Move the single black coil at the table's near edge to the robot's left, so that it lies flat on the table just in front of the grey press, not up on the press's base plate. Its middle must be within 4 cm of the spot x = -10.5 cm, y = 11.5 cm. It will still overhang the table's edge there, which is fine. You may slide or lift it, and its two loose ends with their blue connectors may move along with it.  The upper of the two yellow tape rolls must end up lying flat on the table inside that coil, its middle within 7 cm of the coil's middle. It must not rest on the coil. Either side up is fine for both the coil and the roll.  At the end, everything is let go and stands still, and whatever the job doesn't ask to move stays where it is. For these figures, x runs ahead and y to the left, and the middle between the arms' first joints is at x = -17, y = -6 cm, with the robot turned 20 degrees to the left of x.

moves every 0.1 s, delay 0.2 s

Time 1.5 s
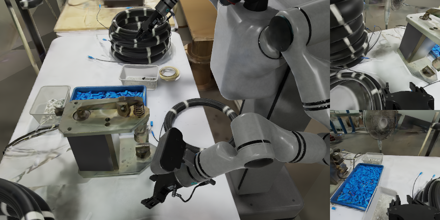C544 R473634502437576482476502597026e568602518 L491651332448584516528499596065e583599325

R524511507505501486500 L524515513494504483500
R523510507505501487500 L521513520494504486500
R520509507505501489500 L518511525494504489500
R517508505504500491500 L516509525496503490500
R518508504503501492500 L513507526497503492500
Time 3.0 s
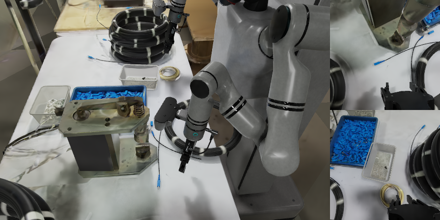C544 R503651507478598496483500598026e564596526 L516665365492600504539500592065e558607333

R507516501 L504502521
R503514501 L503502517499501499500
R501515501500500499500 L504503516e484498503
R501514501 L504502518500502499500e483496500
R500511501 L502501511
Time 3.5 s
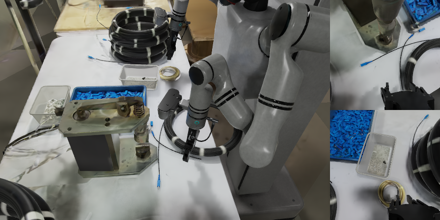C544 R506661508481598497484500599026e569598523 L520667377495600502541500591065e552609338

R501509501 L502501510
R501508501 L502501509
R500507500 L502501507e487494496
R500506500 L501501507e484492494
R501506500 L500501505499502500500
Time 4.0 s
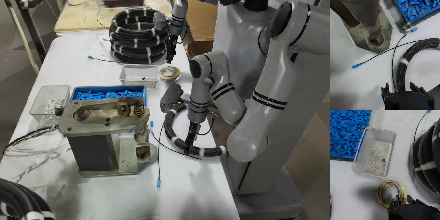C544 R506666509482598497484500599026e570599521 L522668384496600502542500591065e547608340

R501506501 L501501506
R501504501 L501501504
Le495497497
Le495496497
hold
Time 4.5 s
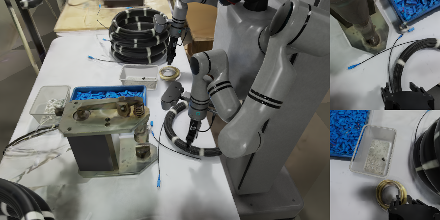C544 R506668509482598497484500599026e571600520 L523669386496600502543500590065e543607340

hold
hold
R500503500500504499500 L499503501
R499505500500507499500 L499506502
R499503499500504500500 L499504501
R499504500500505500500 L500504502e494495496
